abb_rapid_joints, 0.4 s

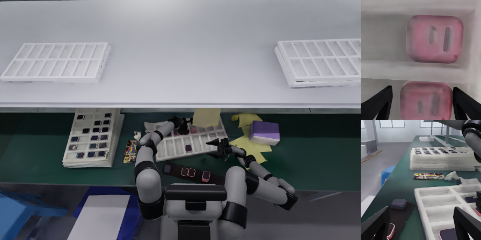R joints 4 67 -27 -110 50 -32 -68, 337 -102 173, 1 100 5, 100 -1 -1, 62. L joints -47 10 -58 -54 4 30 -48, 539 29 24, 7 -33 -94, -98 -20 0, 59. Camera -109 26 1220, 52 3 -85, 2 -100 -3
T_ROB_R: MoveAbsJ [3.9,67.2,-26.6,-109.9,49.6,-31.6,-67.9], vmax, fine, tool0;
T_ROB_R: g_MoveTo 62.2;
T_ROB_L: MoveAbsJ [-47.0,10.3,-58.4,-54.4,3.6,29.5,-48.4], vmax, fine, tool0;
T_ROB_L: g_MoveTo 58.8;

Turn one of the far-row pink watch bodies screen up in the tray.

T_ROB_R: g_MoveTo 63.6;
T_ROB_L: MoveAbsJ [-47.1,9.7,-58.1,-53.5,3.3,29.6,-49.1], vmax, fine, tool0;
T_ROB_L: g_MoveTo 6.3;
